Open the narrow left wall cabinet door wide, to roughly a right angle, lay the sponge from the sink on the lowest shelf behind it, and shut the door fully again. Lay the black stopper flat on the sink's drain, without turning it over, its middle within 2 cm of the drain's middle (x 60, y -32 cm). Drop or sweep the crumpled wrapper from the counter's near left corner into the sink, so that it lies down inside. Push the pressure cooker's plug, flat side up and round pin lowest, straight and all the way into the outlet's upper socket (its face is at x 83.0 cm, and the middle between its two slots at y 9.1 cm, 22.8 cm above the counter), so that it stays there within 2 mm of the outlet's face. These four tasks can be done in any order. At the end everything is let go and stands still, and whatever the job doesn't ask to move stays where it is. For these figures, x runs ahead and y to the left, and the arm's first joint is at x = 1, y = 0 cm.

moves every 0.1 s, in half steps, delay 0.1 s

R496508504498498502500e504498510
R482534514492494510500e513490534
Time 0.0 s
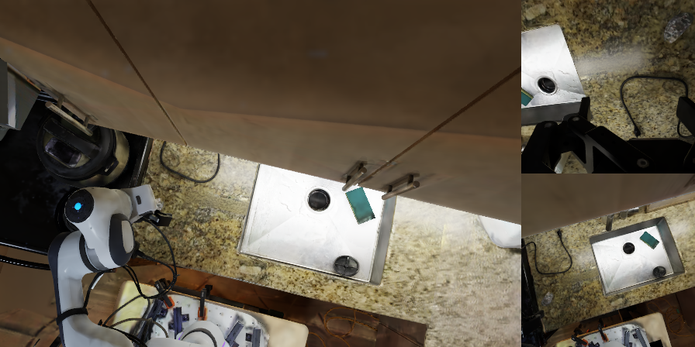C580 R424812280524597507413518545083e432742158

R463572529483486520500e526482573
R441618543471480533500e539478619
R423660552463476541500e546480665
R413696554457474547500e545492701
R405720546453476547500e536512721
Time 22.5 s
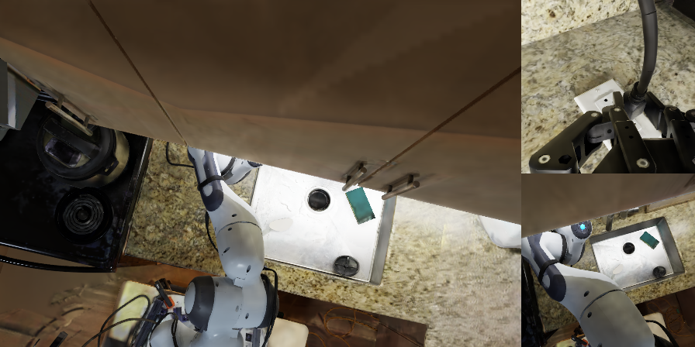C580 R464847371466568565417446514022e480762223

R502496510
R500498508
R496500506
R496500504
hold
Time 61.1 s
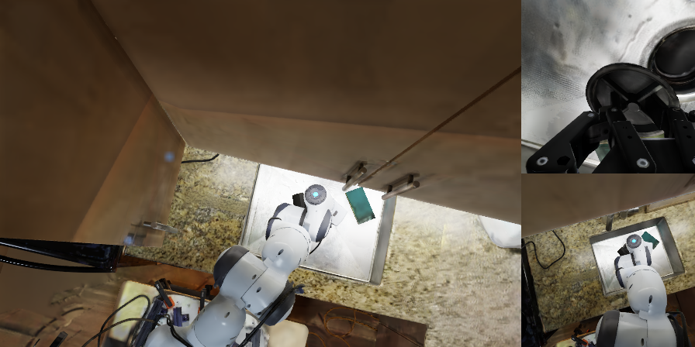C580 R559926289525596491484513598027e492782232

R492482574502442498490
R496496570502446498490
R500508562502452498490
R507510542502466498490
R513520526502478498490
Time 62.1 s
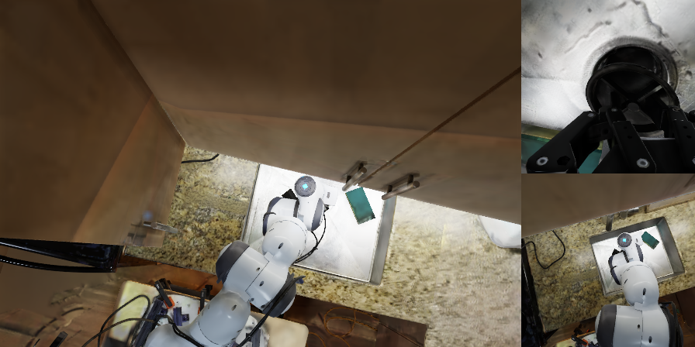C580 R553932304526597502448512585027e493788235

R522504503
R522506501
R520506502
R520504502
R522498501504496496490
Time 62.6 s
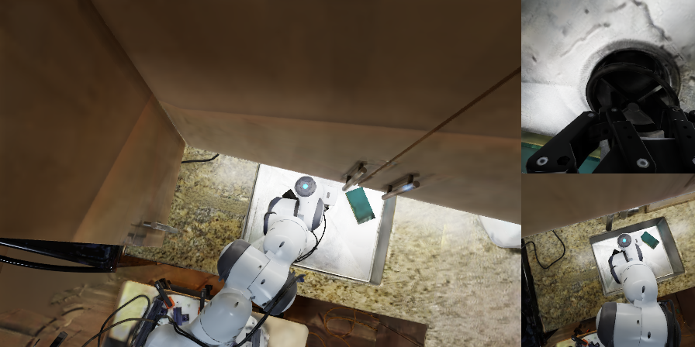C580 R553935304525597501448513584027e494791236

R522494501504496496490
R522494501504496496490
R522494501
R522494501
R518494500
R514494498
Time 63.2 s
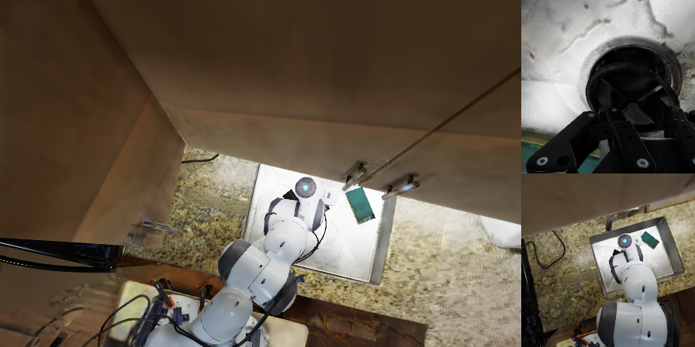C580 R554936305526596503447512584027e494792236

R508494498
R502496500
R498496500
R496496500
R496498500
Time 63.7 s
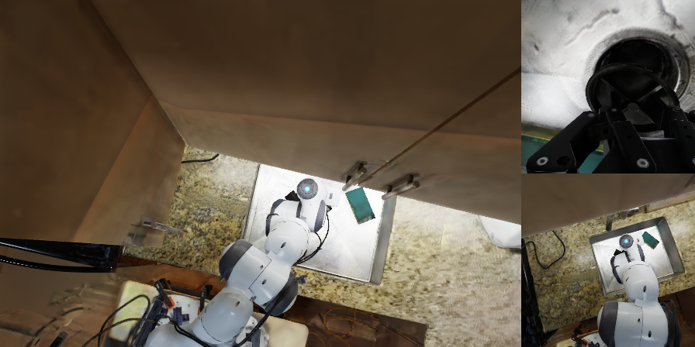C580 R556935304527596504446512584027e494792236

R496498500
R496498500
R496498500
R496498500
R496498500
R496498500
R498498498
R498498498
R498498498
R498498498
R498498498498502500514
R498498498498502500509
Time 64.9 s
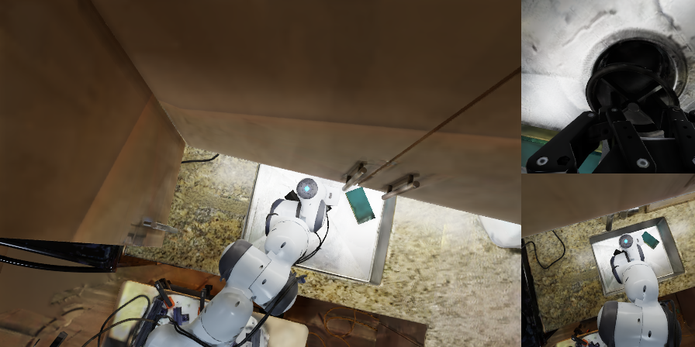C580 R556935305527596504446512583027e494792236

R498498498498502500509
R498498496
R498498496
R498500496
hold
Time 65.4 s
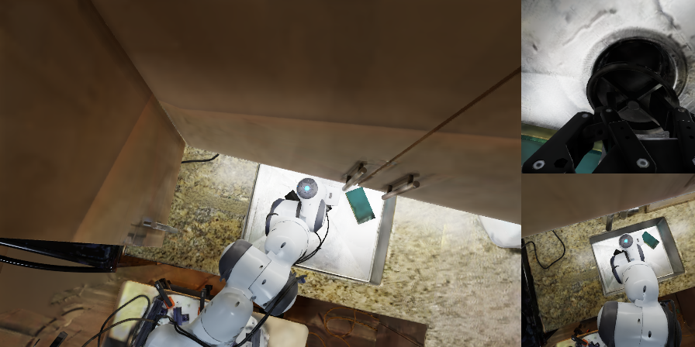C580 R556935305527596504446512584036e494792236

hold
hold
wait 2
R500486500
R500472500
R502452496500500504540
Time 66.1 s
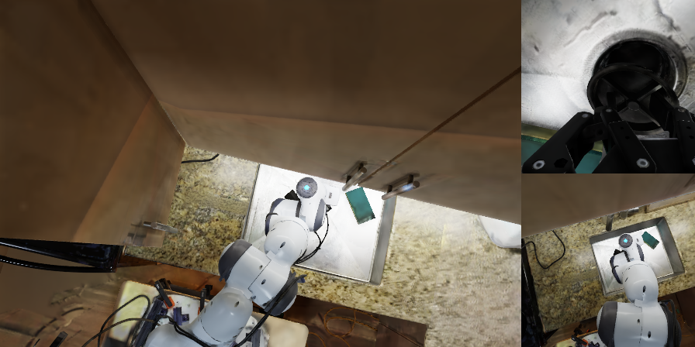C580 R556934304527596503447513584036e494791235

R502438490500500508540
R505436476499500524540
R513438462499500536535
R521442453499498544526
R529444451499498546517
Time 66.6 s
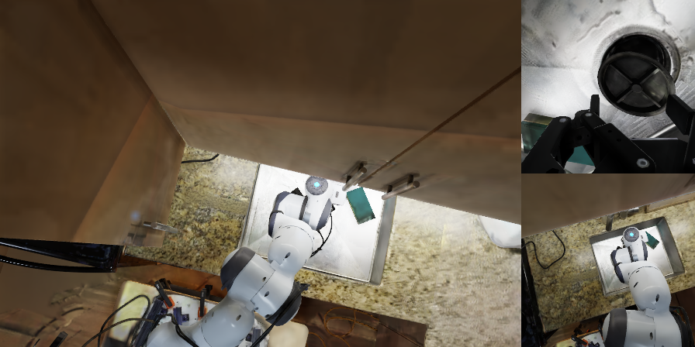C580 R557924302517599500448509585071e497785230

R525464469501496534508
R516482492504496520500
R506500508504496510500
R498508512504496506500
R502508514504496504500
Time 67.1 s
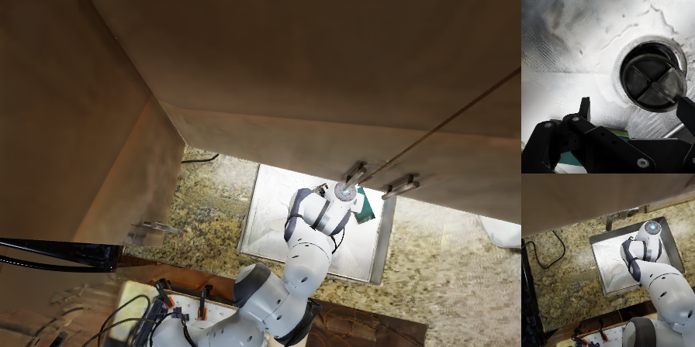C580 R559918295501600498448502585083e503782220

R508508510504498502500
R512508508
R512508506
R510506504
R506504502
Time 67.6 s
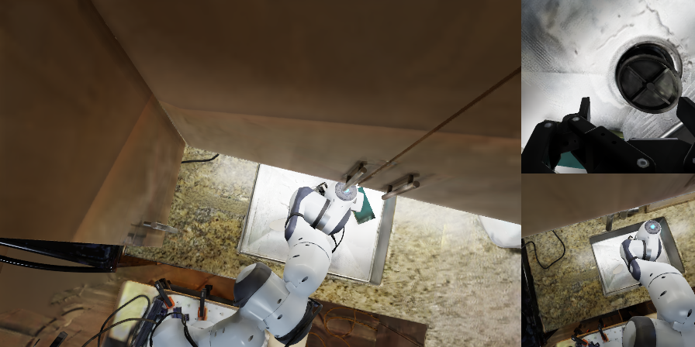C580 R559918296500600499447501585083e504783220

R504502502
hold
R498498502
hold
hold
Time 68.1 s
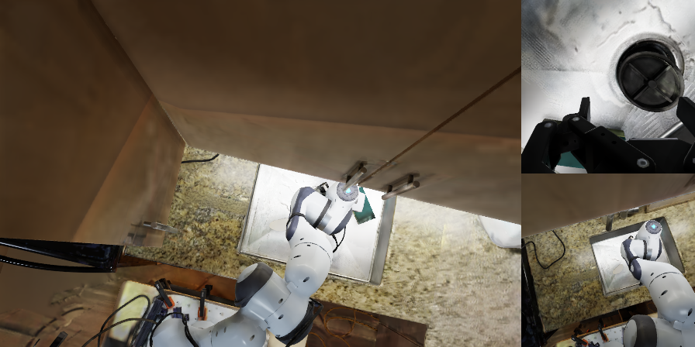C580 R560919297500600500447500585083e504784220

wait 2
R500498500502500500500e500498498
R500498500504498502500e500498496
R498500500506494502500e500496496
R498500500508490504500e502496496
R498502500508488504500e502496494
R498502498510484506500e502496494
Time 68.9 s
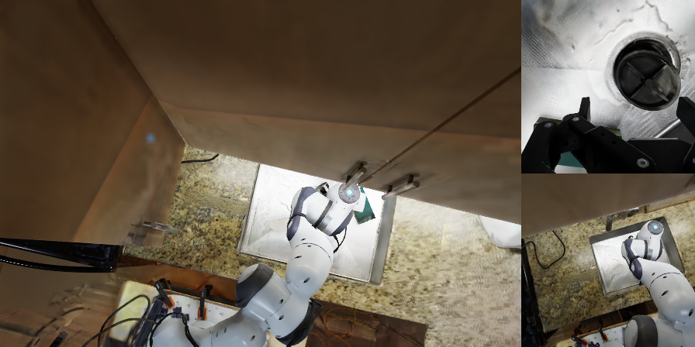C580 R560919297498600503444497583083e505784220

R500502500514482506500e502494494
R502504498516480504500e502494494
R506504496518478502500e502494492
R510504492518476500500e500492492
R514502488520476498500e500492492
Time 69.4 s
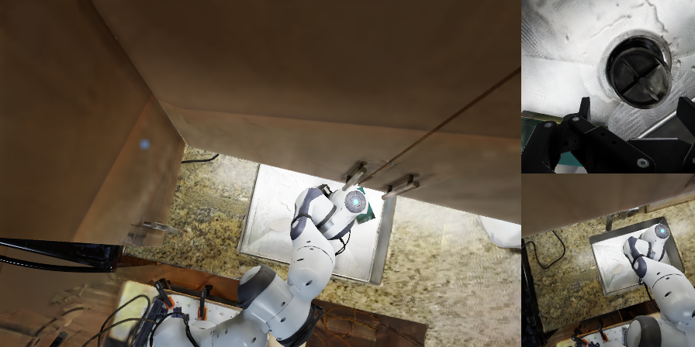C580 R561919299493599513436486575083e506784218

R520502486520474496500e500492492
R524500481520474494500e500490492
R527500477520474490500e498490492
R529498473518476486500e498488492
R531498467516476484500e498486492
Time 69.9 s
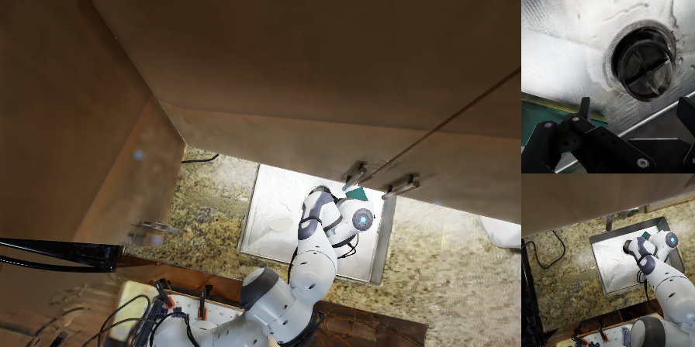C580 R566920297493596526425477562083e507784217

R533498461514478482500e496486492
R533498457513478480500e496484492
R535496451511478478500e496484492
R533496447507480478500e496482492
R531494445505482478500e494482492
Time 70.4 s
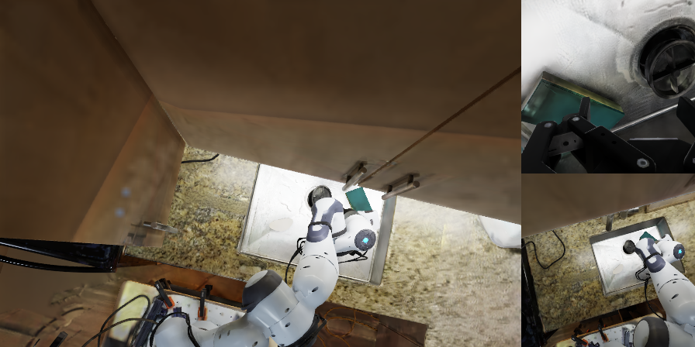C580 R573921291499593536415480549083e508784215

R529494443503482478500e494482492
R527494443501484478500e494482492
R523494443499484478500e494482494
R519494448498486480500e492482494
R515494450496488482500e492482496
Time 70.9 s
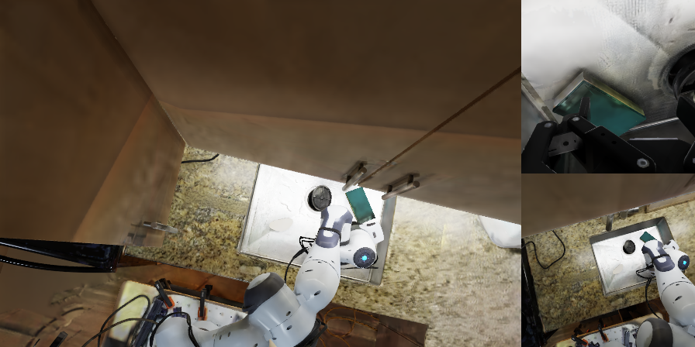C580 R580923282508591540409490541083e509783213

R513492456496490484500e492484496
R509490462496490486500e492484496
R505490470496492490500e492484498
R501488478496494492500e492484498
R500488486496496494500e490486500
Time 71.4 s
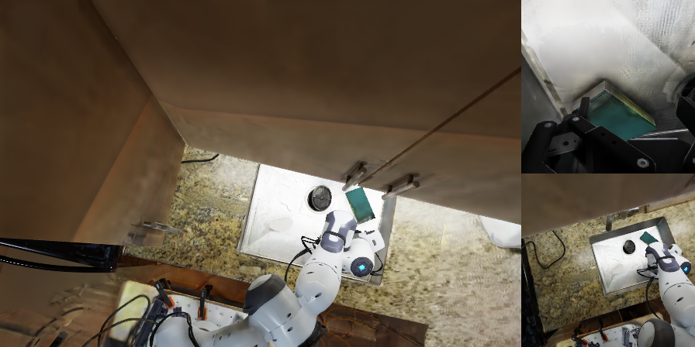C580 R583924275513591539407497536083e509783212

R496488490
R496488494
R496486494
R496486496
R496488496
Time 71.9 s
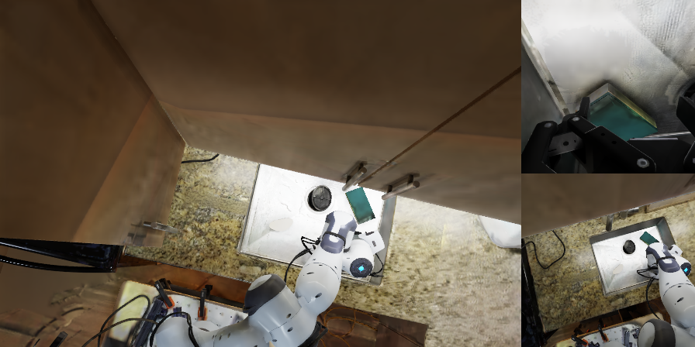C580 R583923274514591539407499536083e509782212

R496492496
R496496498
hold
hold
hold
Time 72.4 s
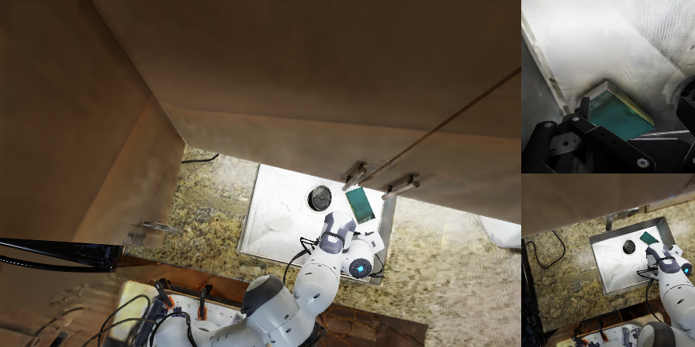C580 R582922273514591538406500535083e508781212

hold
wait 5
R506512510
R510520520
R517538532
R523552543
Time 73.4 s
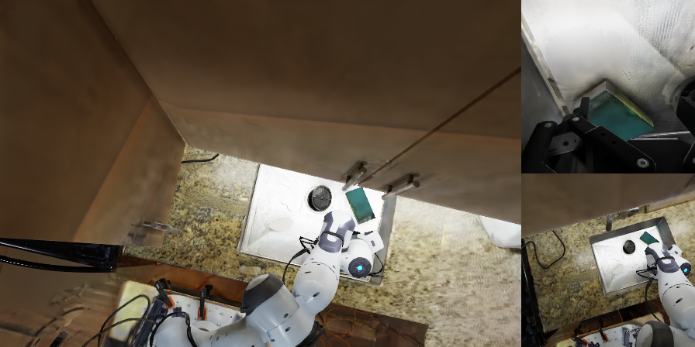C580 R582922274514591538406500534083e508782213

R523566541
R521572535
R519574524
R520572513
R514558518
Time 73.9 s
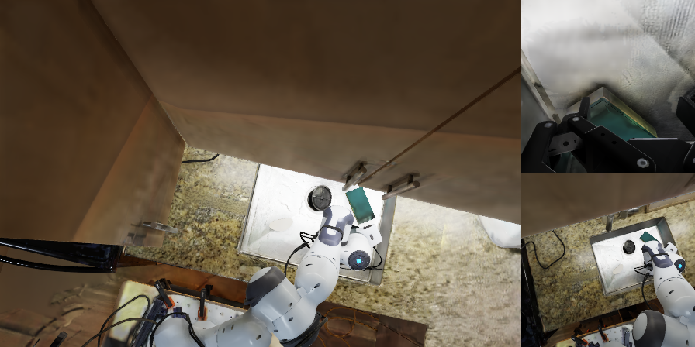C580 R583931279514592538406500534083e510789217

R511544528
R499528534
R491516536
R483510532502502500486
R477506529502504500486
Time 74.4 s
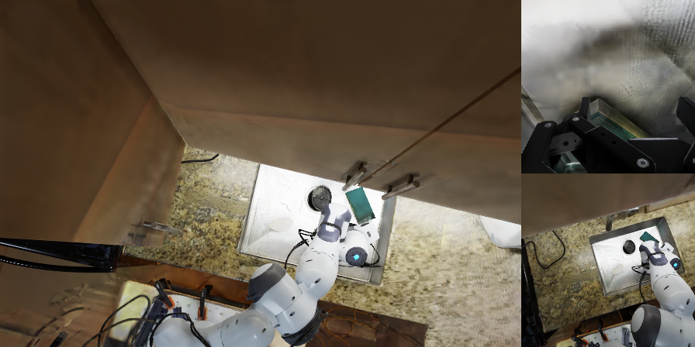C580 R582937282514592537406501534082e511795219

R475502527502504502478
R471498523502504502488
R471494525502504502470
R471490527502504502479
R471488527502504502470
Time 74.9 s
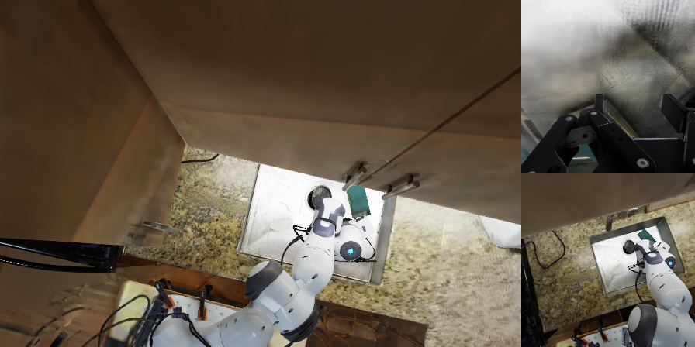C580 R579937286515591538406501533054e509795221

R471488527502504504479
R476488519500504504489
R482490510
R490480500
R494470492
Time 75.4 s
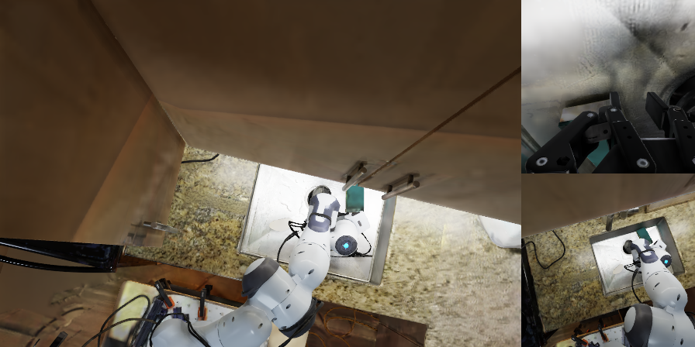C580 R575936291514591538406501533028e508794223

R494452488
R492438486500502502500
R500434492504492494540
R506436500506484488540
R514452504510476482540
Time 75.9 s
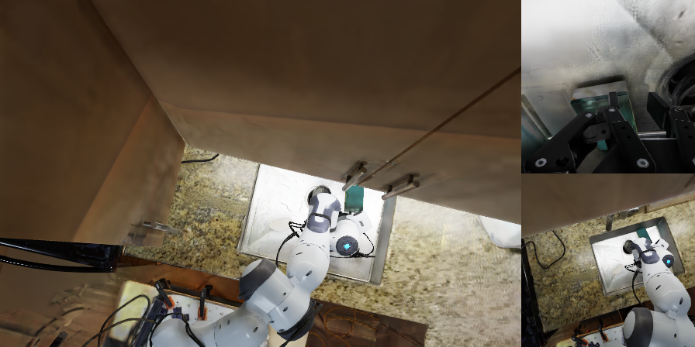C580 R577928290517591539405504532035e507789221

R516468504510474482540
R518480504510476484533
R514490502508484490524
R514496508506486490515
R512500512506486490506
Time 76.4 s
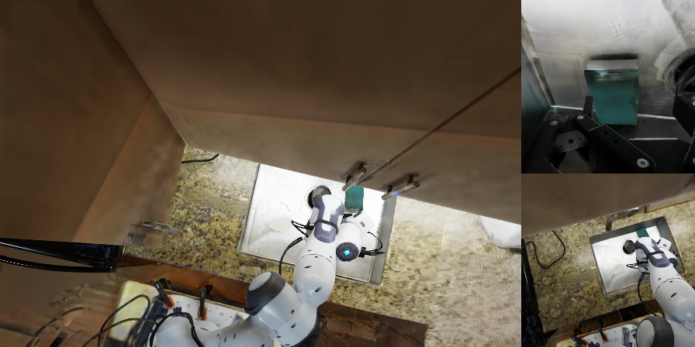C580 R580922291521587545403513520080e510787214

R514498514506484488500
R518498516508482488500
R522498513508484488500
R520498509508488492500
R518500510506494494500
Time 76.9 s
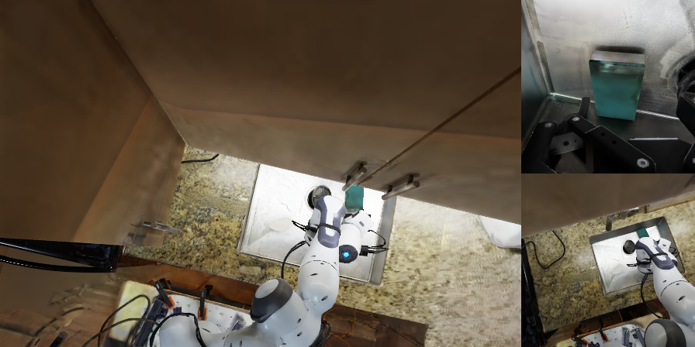C580 R581921292523585548403519512083e513789210

R514500510506496496500
R512500512
R512500512
R512500510
R514502506
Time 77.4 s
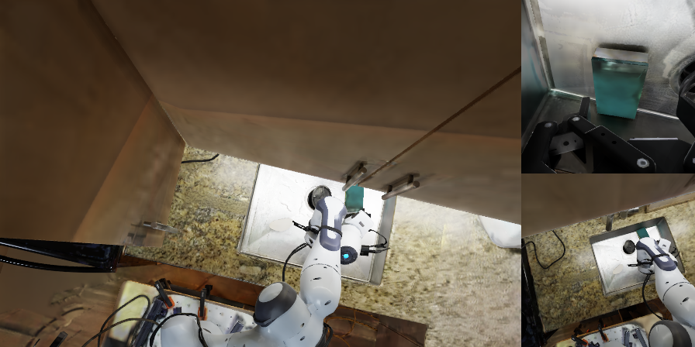C580 R581921293523584550403521510083e515790208

R510502504
R506502502
hold
hold
hold
